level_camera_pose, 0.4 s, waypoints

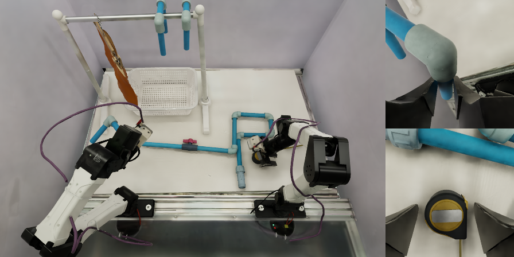R 295 940 384, -61 79 -10, -19 -2 98, 80. L -266 740 315, -18 79 58, 74 50 -45, 21. Camera 967, 0 87 49, 100 0 0
R574735346439579490481498598080 L434685329482579558574550455021

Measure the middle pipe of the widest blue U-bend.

R573728344437577488483502598082 L426709331442576531566565464000
